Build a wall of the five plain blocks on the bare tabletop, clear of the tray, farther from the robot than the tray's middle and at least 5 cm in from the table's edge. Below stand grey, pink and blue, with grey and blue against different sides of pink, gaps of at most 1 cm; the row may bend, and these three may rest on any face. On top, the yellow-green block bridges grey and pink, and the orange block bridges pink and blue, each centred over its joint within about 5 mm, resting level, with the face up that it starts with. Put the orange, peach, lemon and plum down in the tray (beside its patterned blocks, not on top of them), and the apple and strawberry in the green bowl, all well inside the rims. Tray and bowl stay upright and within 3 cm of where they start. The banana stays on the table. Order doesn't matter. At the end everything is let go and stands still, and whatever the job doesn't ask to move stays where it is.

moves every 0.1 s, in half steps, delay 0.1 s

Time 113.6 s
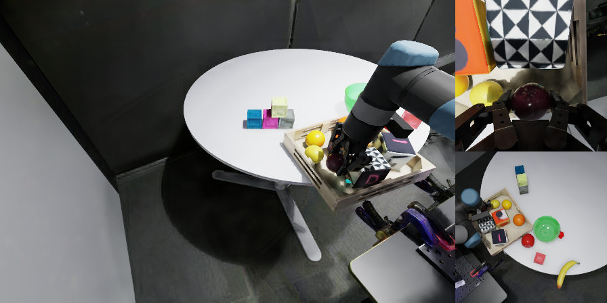C546 R564627345483599499506500400051

R504562492
R503534495
R503518497
R501510497
R501506497
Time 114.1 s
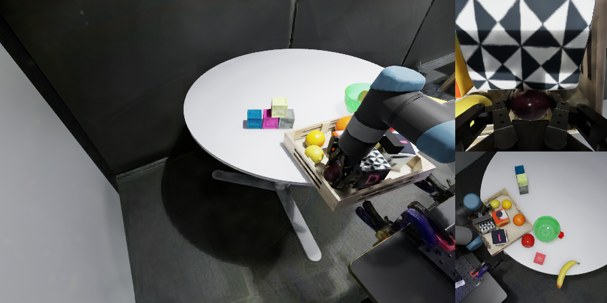C546 R564635344483599499506500400051

R501504497
hold
hold
hold
R501496502500500500514
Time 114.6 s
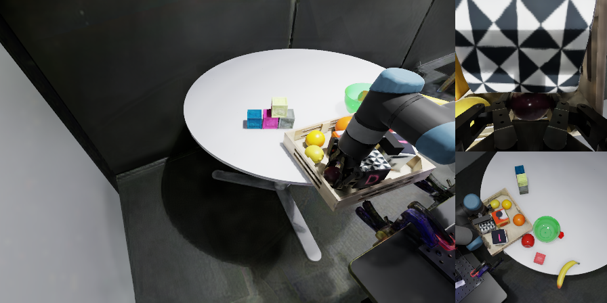C546 R564635344483599499506500400051

R501492502500500500513
R501492502500500500513
R501492502501500502513
R501494502501500502513
R499494504
